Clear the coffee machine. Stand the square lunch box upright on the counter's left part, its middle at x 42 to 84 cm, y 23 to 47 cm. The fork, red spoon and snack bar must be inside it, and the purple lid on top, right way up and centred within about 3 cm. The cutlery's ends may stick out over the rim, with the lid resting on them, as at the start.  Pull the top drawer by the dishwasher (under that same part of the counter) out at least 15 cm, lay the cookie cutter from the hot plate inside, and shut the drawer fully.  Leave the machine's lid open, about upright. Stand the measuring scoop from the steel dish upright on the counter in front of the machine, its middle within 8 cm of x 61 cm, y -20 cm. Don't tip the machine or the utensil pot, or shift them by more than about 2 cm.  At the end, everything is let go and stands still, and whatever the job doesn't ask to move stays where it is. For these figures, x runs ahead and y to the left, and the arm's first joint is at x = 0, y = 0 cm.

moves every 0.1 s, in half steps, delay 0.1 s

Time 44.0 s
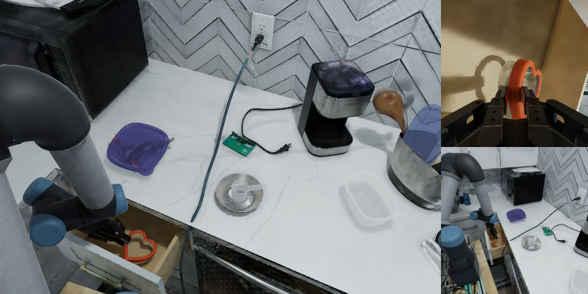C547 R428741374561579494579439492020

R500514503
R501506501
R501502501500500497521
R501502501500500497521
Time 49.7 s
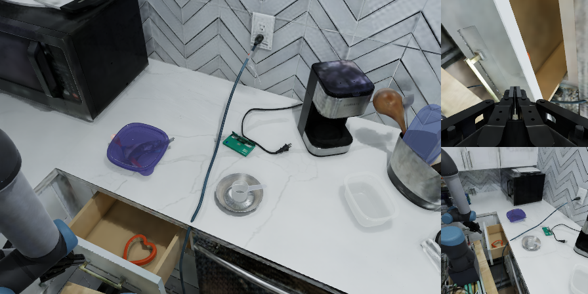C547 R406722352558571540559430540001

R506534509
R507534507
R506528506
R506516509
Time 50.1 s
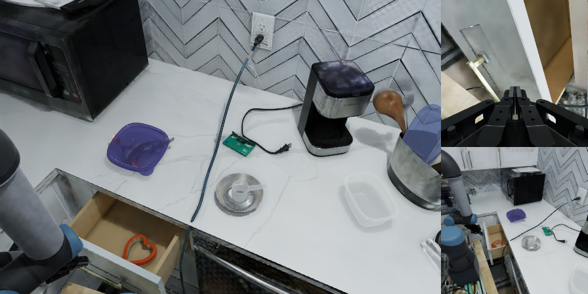C547 R407727353558571540559430540001

R507506510
R507502513
R507502510
R506502511
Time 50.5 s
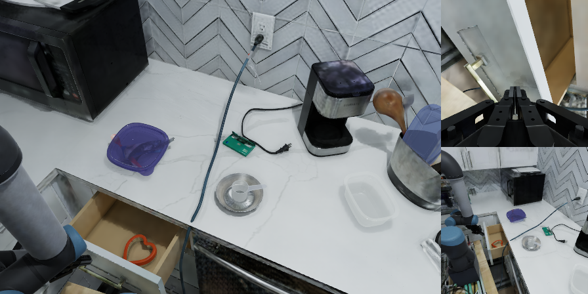C547 R408728355558571540559430540001

R508504511
R510504516
R510502518
R512504524503498497499
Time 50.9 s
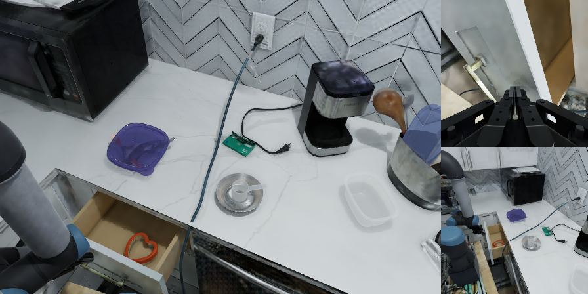C547 R409728357558571540559430540001

R517504528504496496499
R519506531504494493499
R519504531504494493499
R518506530504492493499
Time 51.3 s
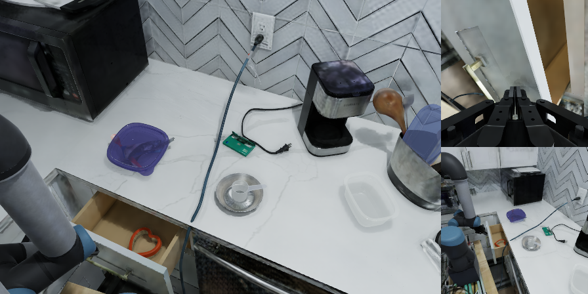C547 R412728362558568544555427540001

R518506530506492494499
R517506526504494493499
R517504526504494493499
R515504527504494493499
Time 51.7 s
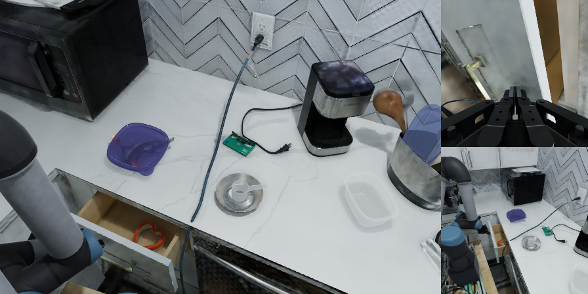C547 R414729367558565548551424540001

R518506530506494494499
R518506530506494494499
R518506530506494494499
R518506530504492493499
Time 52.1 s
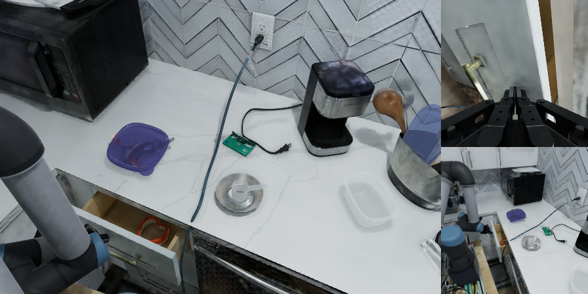C547 R417729373558561554546421540001

R517506528503494494499
R515506527503494494499
R517506528504494496499
R518506530506494494499
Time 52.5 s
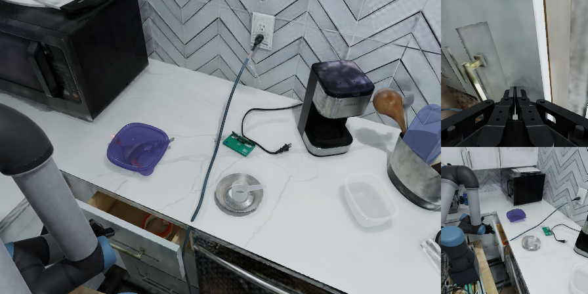C547 R419730378558558558542418539001

R518506530504494493499
R517506528504494493499
R515506527503494494499
R514506526504494496499
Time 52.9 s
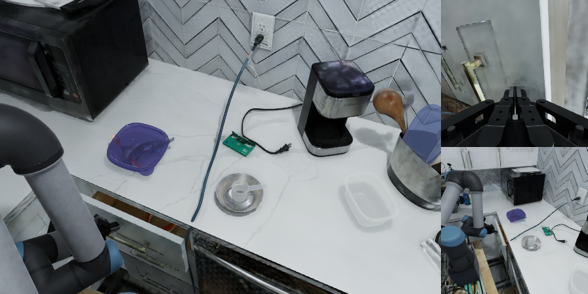C547 R422730383557554562538416539001

R511506517
R510506516503496497499
R510504516501496496499
R513506519501496496499
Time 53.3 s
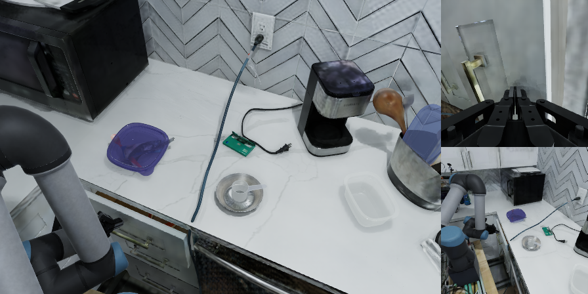C547 R424731386556552565535414538001

R511506517503498497499
R510506516503498497499
R507504513
R508504511501498496499
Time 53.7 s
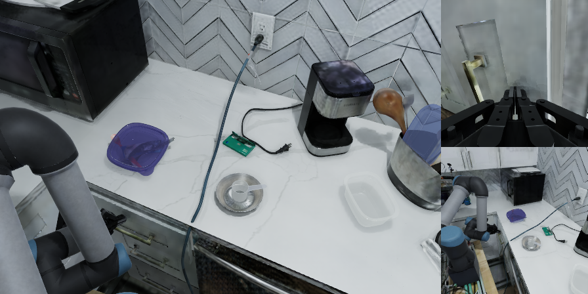C547 R425731389556549567532413537001

R507504510
R508506509501498499499
R507504507501498499499
R507506507
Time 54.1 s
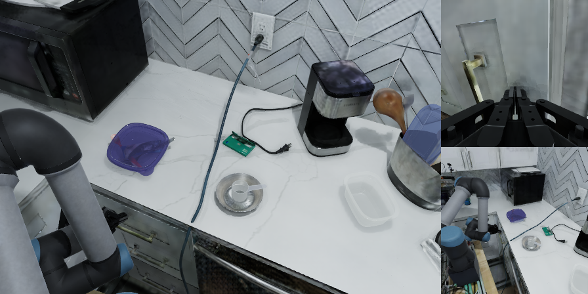C547 R426731391555548568531412537001

R506504509
R506504506501498499499
R506504506
R504504504
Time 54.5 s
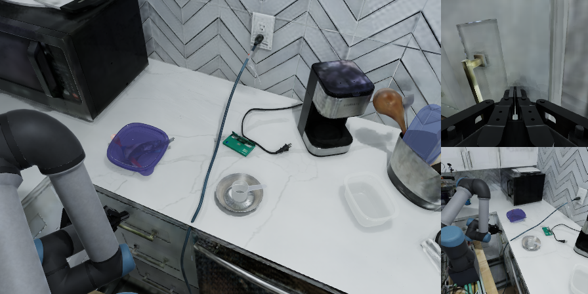C547 R427731392555547569530412536001

R504504507
R504504504
R506506506500498497499
R504506504
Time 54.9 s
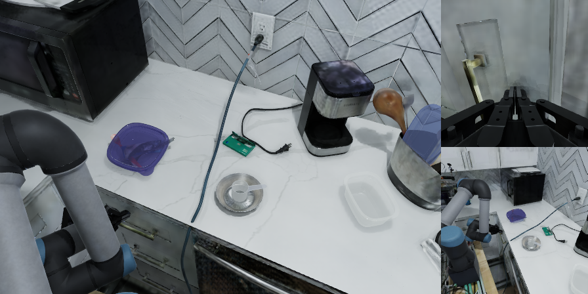C547 R427731393555546570529411536001

R504506504
R504504504
R506504506
R506504506501498499499
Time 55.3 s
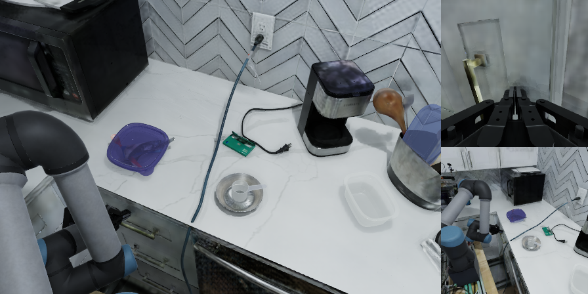C547 R428731394555546570528411536001

R504504504
R503504503
R501504501
hold
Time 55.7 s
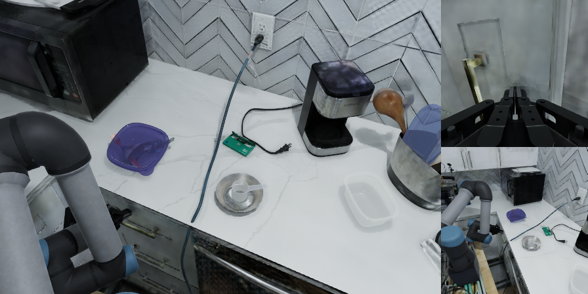C547 R428731394554545571527411536001

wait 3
R501500501
R503500503
R503500506
R503500506
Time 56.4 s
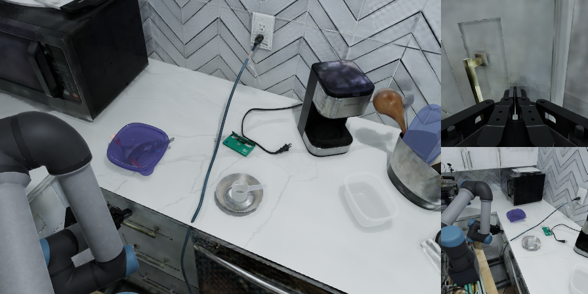C547 R428732395554545571527411536001

hold
hold
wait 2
R488480473
R475460446
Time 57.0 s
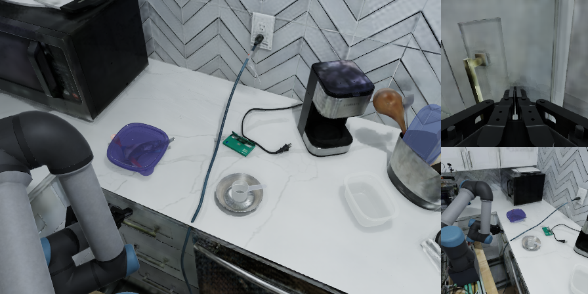C547 R428731394554545571527411536001

R468438430497500503540
R471432436493498504540
R482422453480494511540
R492416466473490515540
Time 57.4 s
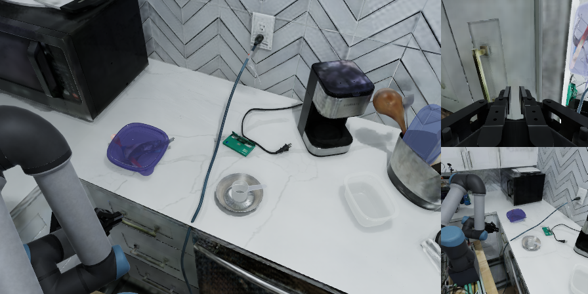C547 R423720383552550569529413541024

R506412480467488518540
R511418486467488518534
R521420493466488517523
R527422496467488518512
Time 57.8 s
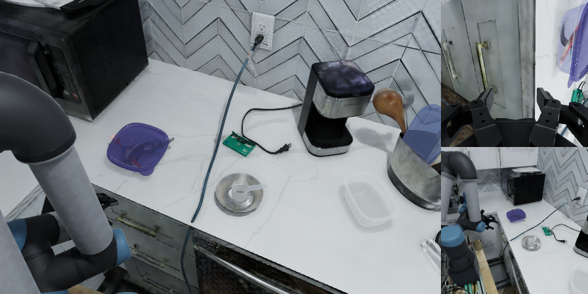C547 R425705380541570559534428561069

R538422499466488517500
R544422499467488518500
R549422502466488517500
R551422503467488518500
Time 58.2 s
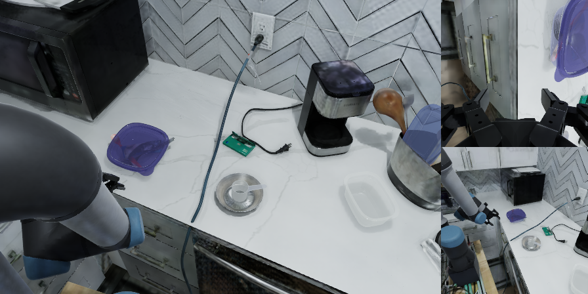C547 R433692380528585545536448577070

R552422505467488518500
R552422505467488518500
R532450505480492511500
R514476503493496504500
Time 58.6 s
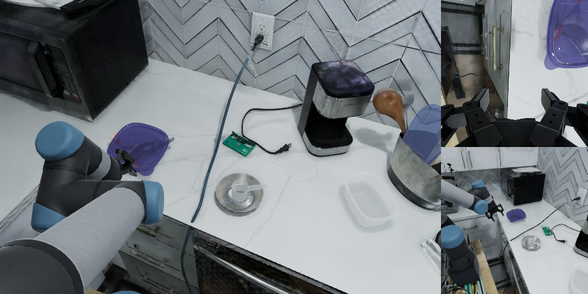C547 R441680381517594529535466587070

hold
hold
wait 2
R507500504497500500500
R532504519493498499500
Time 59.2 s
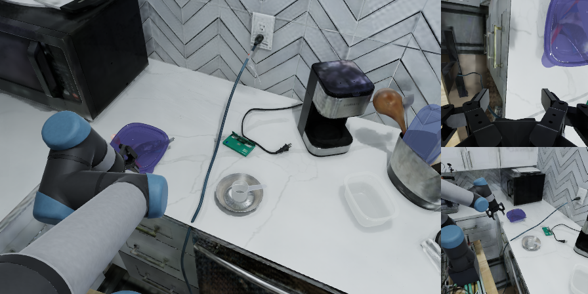C547 R442678381516595528534468588070

R572506539486496500500
R614512554480496500500
R648514560475494503500
R675520553473494507500
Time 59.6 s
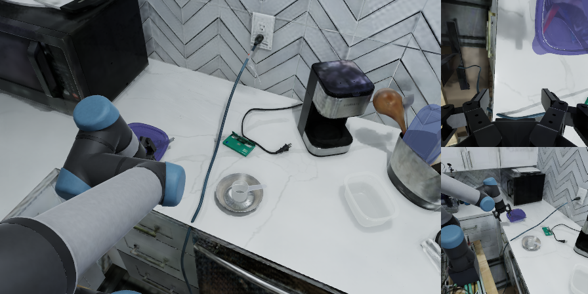C547 R460680389516597518532478592070

R693524540474492511500
R699528524479494515500
R694530506483494517500
R671528492487494518500
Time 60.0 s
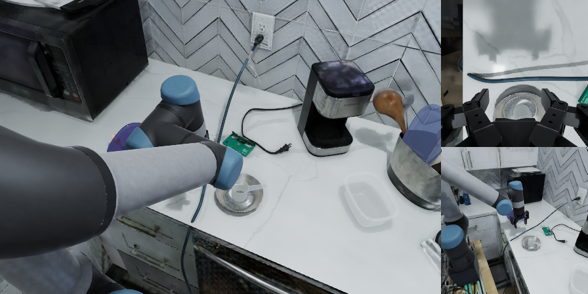C547 R495685395507600504529494596070

R635524483491496514500
R584516485496498510500
R538508493
R508502500
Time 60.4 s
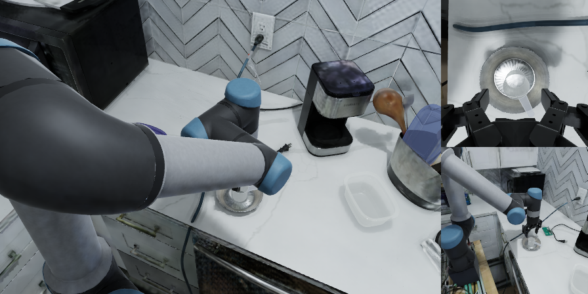C547 R513688392500600500527499596070

hold
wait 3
R501534504
R499594504
R494616503
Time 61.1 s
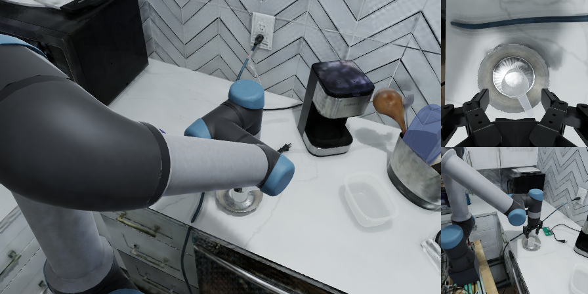C547 R514694393500600501527499596070

R493576499
R496524499
hold
hold
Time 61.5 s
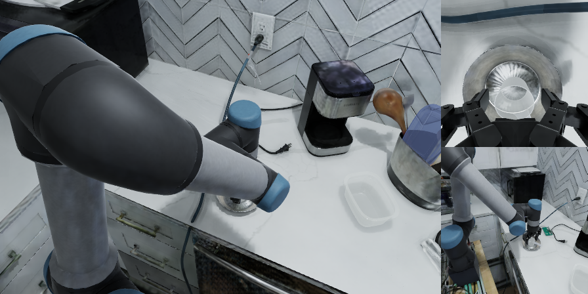C547 R513703393500600500527500596070

hold
R499502499500500500460
R500500500500500500460
R500500500500500500460
R500500500499500501460
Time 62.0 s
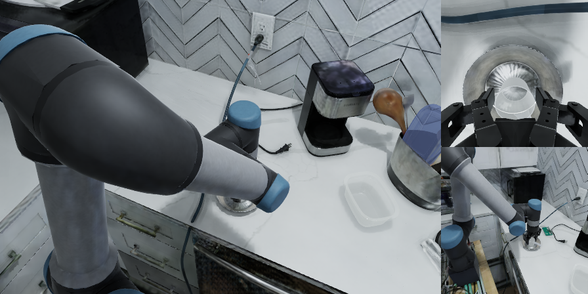C547 R513703393500600500527500596043

R500500500500500500460
R500500500500500500460
R500500500500500500460
hold
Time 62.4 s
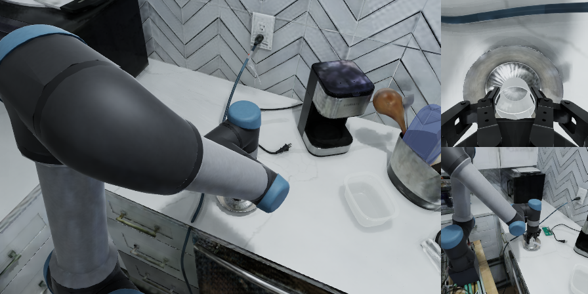C547 R513703393500600500527500596042

hold
hold
hold
R506476503
R513450504
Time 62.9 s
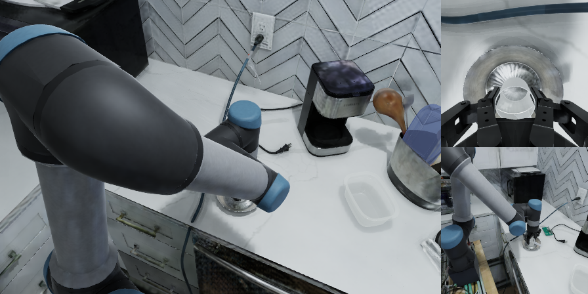C547 R513703393500600500527500596042

R545432512
R572432516
R593434521
R593436521
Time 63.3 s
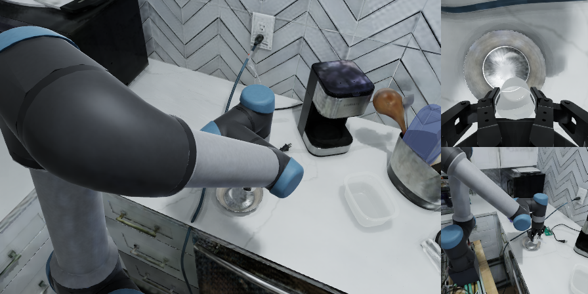C547 R523691396500600500527500596042

R593438521
R593440521
R562462512
R527484505
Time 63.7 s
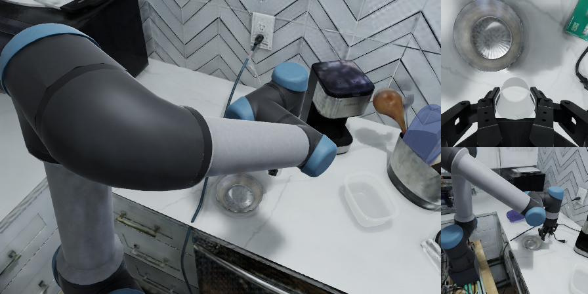C547 R538681399500600500527500596042

hold
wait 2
R525524506
R575576519
R617628528
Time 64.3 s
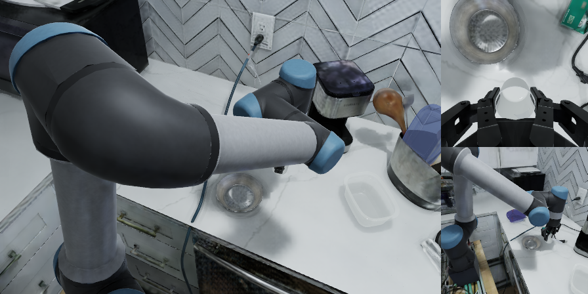C547 R544685401500600500527500596042

R606624522
R556570509
R518520502
R503500500
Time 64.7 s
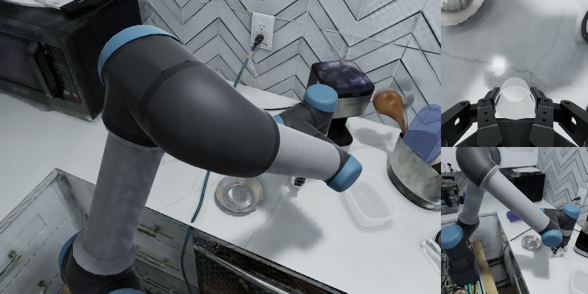C547 R557701403499600500527500596042

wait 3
R503504500
R503512500
R500516500
R499516499
R499510499
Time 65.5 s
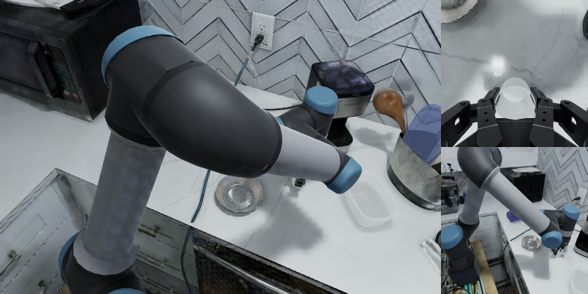C547 R557703404500600500527500596042

R499508499
R499506499
R499506499
R499504499500500500528
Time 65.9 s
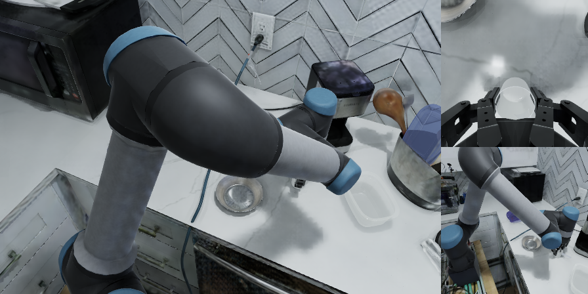C547 R557703404500600500527500596042

R499504499500500500528
R499502499500500500528
R500502500500500500523
R500500500500500500512
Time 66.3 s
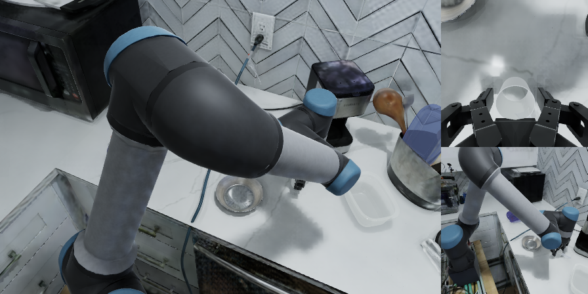C547 R557704403500600500527500596069

hold
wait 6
R500472500
R500444500
R506424503509500497460
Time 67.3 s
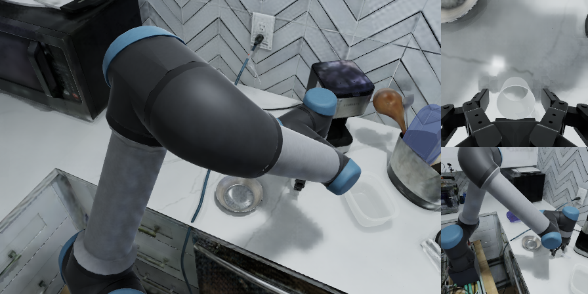C547 R557700403500600500527500596070

R514422506516500496460
R524436510528500492460
R530448513534498489460
R532460516541498488460
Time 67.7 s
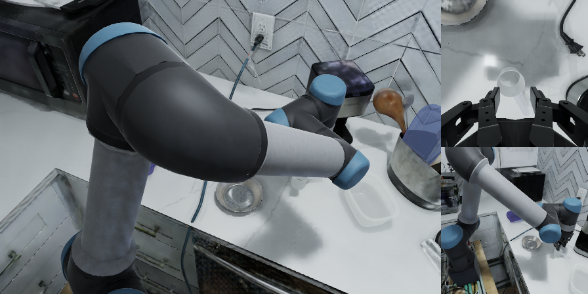C547 R560689405504599515527485595029

R532462516541500488471
R532464516541500488483
R532464513540500489500
R532462513540500489500
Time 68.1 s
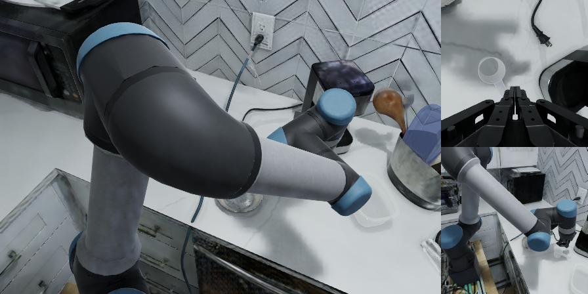C547 R566682408511591539524459588001

R532462513540500489500
R531462515541500488500
R531464515541500488499
R530466513540500489499
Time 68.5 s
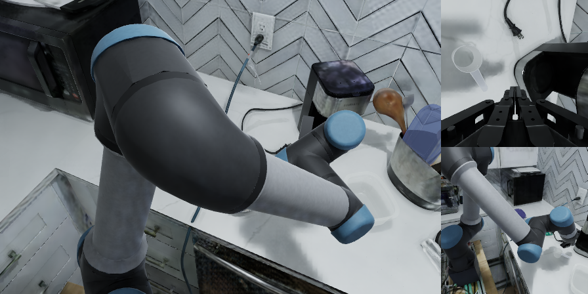C547 R572675410517577561521436574001

R531468512538500491499
R531468512538500491499
R530470513540500489499
R530470513540500489499
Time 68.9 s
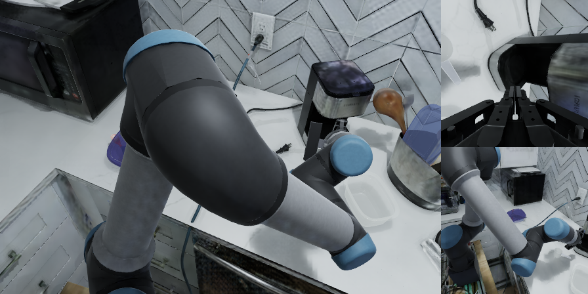C547 R577670412521561577516421559001

R530470513540500489499
R531468512541500491499
R531468512541500491499
R531468512540498489499
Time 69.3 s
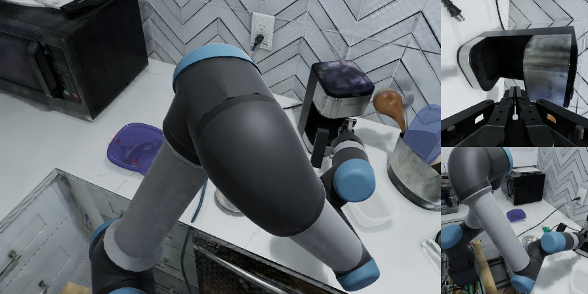C547 R583662415525534591509406533001

R531468512538498491499
R521480507524500493499
R510494502510500499499
hold
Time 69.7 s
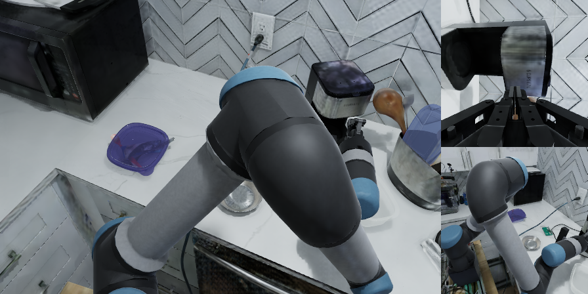C547 R587658416526518595504402517001

hold
hold
hold
R504490516
R510480530
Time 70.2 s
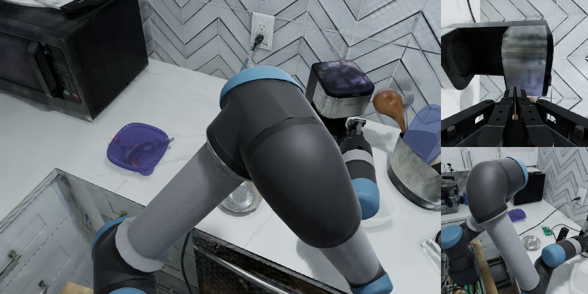C547 R587658416525518595505402517001

R512472541
R512470538500498500499
R511470540
R512468538501496499499
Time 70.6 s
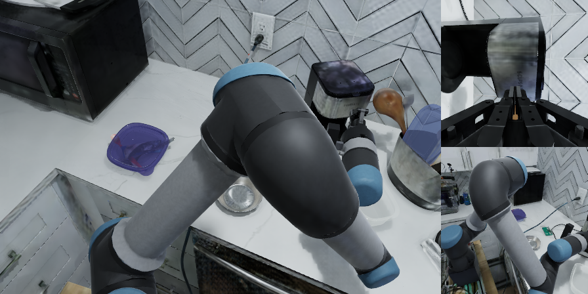C547 R590654422525518595505402517001

R508462531
R504458521
R498458513
R497456508
